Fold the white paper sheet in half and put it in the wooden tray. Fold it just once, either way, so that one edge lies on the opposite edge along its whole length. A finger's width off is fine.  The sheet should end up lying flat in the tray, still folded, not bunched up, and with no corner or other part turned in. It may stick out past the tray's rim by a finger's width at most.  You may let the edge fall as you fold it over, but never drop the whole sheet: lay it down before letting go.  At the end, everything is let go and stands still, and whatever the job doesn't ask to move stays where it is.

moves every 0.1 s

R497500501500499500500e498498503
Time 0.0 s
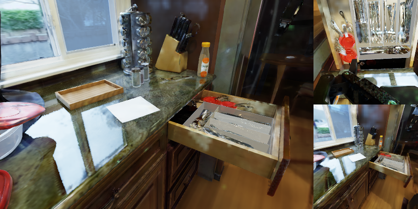C528 R602519403489598515438505422088e675461293

R488499505500495499500e494493510
R473499510500490497500e486486522
R453499517501483495500e475477537
R432501522501477494500e461471551
R412506525500471492500e446467563
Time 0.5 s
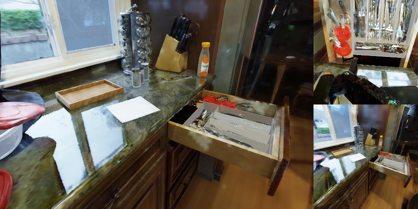C528 R590519406491598515451508413088e670457301

R394514523499467491500e431468572
R379524518498463491500e417474577
R366535510497460491500e406483577
R400528507497470494500e426491557
R396536499497469494500e421500553
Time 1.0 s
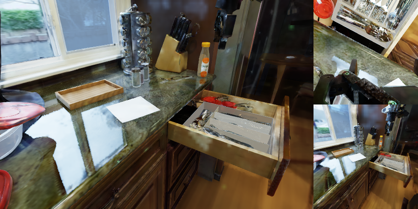C528 R551530407496599511493511401088e645449323

R391543488496467495500e418509548
R378554472496462496500e410518545
R405543477496472497500e430517534
R407551470495472498500e428523531
R412553465495472498500e430529525
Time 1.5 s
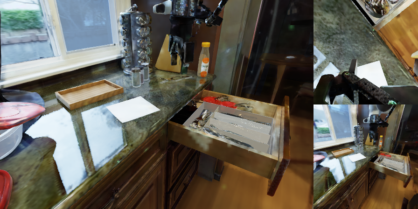C528 R516549395500600506531506405088e620454336

R413556457494470499500e430533519
R419557454495473499500e434535515
R433549461495478500500e444533511
R452534475496484501500e461525507
R470515490497491501500e477516505
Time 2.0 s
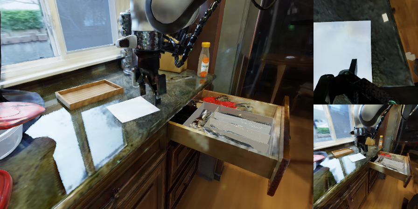C528 R494569379502600501557500418088e600463340

R483501499498495502500
R490494503499497502500
R494492502499498502500
R496494501
R497495501
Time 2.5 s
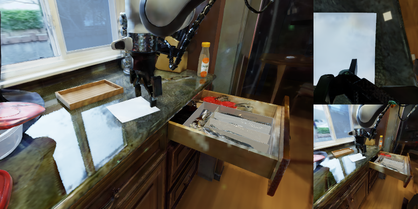C528 R491569379501600501559500419088e598465340

R498496500
R499497501
hold
hold
hold
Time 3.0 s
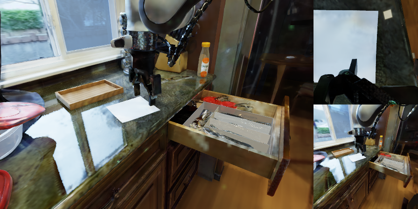C528 R490568379500600500560500420088e598465341

hold
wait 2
R497510503499500500460
R494518506500500500460
R491524508500500500460
R490521508500500500464
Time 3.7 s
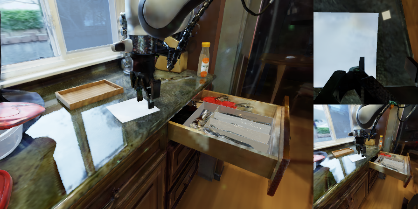C528 R490572380501600499560499420061e596466341

R489520506500500501474
R490518505501500502483
R491516504501500502492
R492515504
R492511503
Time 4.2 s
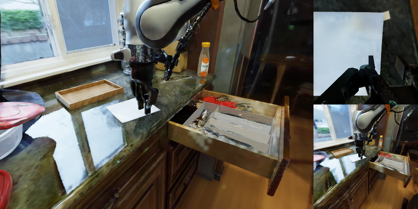C528 R489577381502600499560498420040e594469343

R493511503
R493511503
R493512503
R494512503
R494510503501500502460
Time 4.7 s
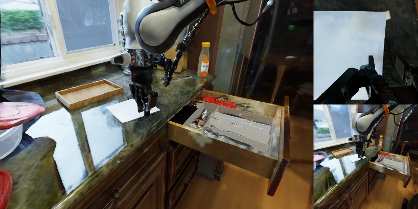C528 R489580381502600499560498420038e592470343

R494507503501500502460
R494504503501500502464
R495503502501500502473
R495504502501500502482
R495504502501500502491
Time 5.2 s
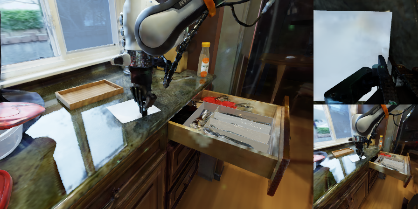C528 R488581381502600499560498420009e592470343

R496504502501500502492
R497503501501500502492
R499503500
R500503500
R502503499
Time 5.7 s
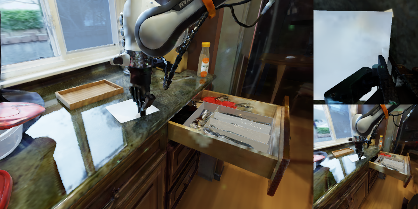C528 R487581382500600500560500420009e592471343

R502502499
R502502499
R502502499
R502502499
R502502499
R502502499
R502502499
R502502499
R502502499
R502502499
R502502499
R502502499
R502502499
R502502499
R502502499
R502502499
R502502499
R503502499
R503502499
R503502499
R503502499
R503502499
R503502499
R503502499
R503502499
R503502499
R503502499
R503502499
R503502499
R499484502502499500492
R495467504503499502492
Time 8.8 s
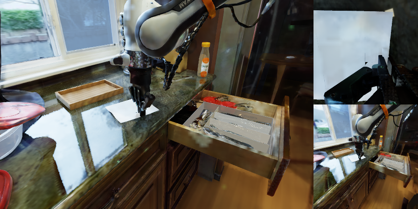C528 R487581382499600500560501420009e592470343

R489450509506498504492
R485436513508497505492
R481428517509497506492
R480428518510497505492
R476431521511497505492
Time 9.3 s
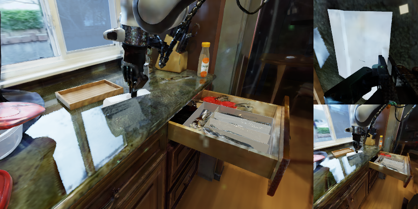C528 R478562387489599508561513422009e595468342

R473434524511497505492
R469438528512497505492
R465441531512497505492
R474458523509498502492
R484476515506498500492
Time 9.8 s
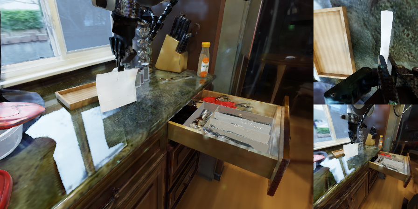C528 R467544396478596518561528426009e594468342

R492489508504499498492
R497493505503500497492
R499492504503500497492
R500491503503500497492
R500491502502500497492
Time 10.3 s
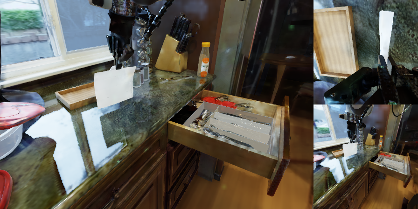C528 R466542397479596520562529428009e592470342

R501494501
R501497501
hold
R501502501
R500502500
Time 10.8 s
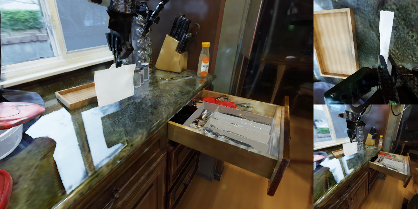C528 R466541397481596521563529428009e592470342

hold
hold
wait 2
R489492507503500503492
R478485515506499506492
R469480521508498508492
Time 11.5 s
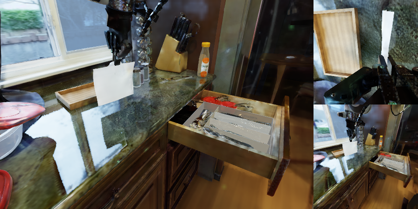C528 R464539399479595524563532429009e591472343

R461483526510497510492
R456489529510497511492
R456494528510496510492
R455500530510496510492
R453503531511495510492
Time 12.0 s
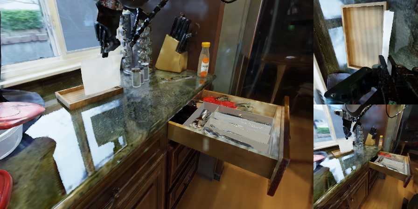C528 R451535408468589534560546435009e585478345

R459503527509496508492
R459508527509496508492
R458511528509496508492
R465510524508496507492
R470520522506497506492
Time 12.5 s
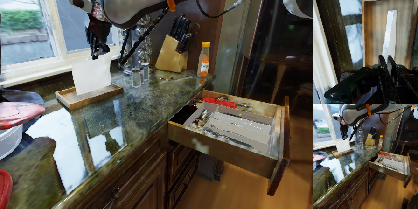C528 R439539416461583540558556441009e577490348

R475529521505498505492
R481525517504498505492
R482530519503498504492
R482532520502499503492
R483528519502499503492
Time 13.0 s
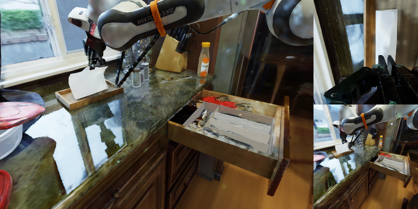C528 R434550420459581542558559444009e573501350

R486533517501499503492
R490538514501499503492
R493534512
R496531509501499503492
R498527508500500503492
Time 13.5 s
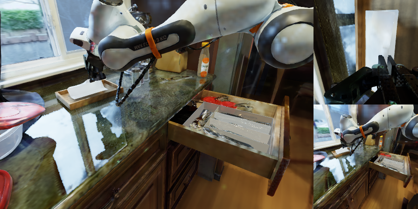C528 R431564422458580543558560445009e570511352

R500523506
R502519505
R504516504
R505513503
R506511502
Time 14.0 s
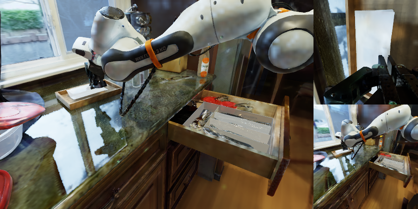C528 R431571422457580543558560445009e569513352

R507509501
R508508500
R509507499
R509505499
R509501500
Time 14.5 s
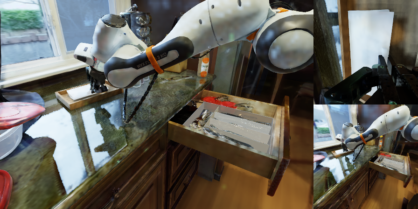C528 R431575421456579543557561445009e569513352

R509498501
R508496502
R508496502
R509499501
R509506499
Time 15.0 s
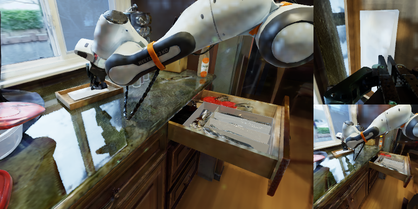C528 R431571422455578543555563445009e570510352

R508512498
R506514498
R503512499
R500507499
R498501500
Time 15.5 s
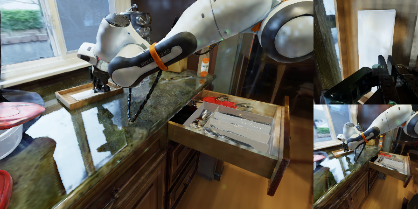C528 R434575421457579543556561444009e571508351

R497498500
R497498501
R497498501
R498498501
R498499501
R498500501
hold
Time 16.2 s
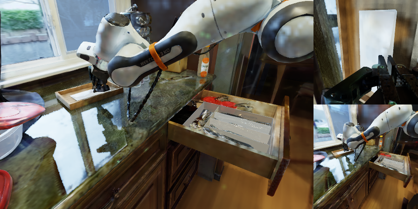C528 R433574421456579543556561444009e571508351

R499501501
R500502501
R500503501
R500503501
R500502501500500500516
R500502501500500500516
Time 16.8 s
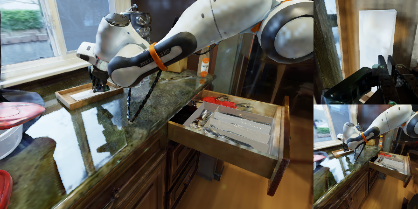C528 R433575421456579543556561444013e570508351

R500500501500500500515
R500500501500500500506
hold
hold
hold
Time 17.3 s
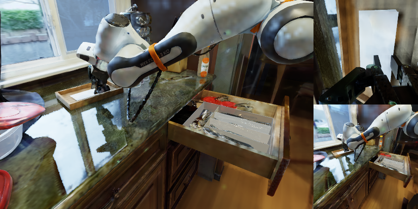C528 R433575421456579543556561444024e570508351

hold
hold
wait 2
R504484496500500500523
R508467492500500500523
R515449486498500498540
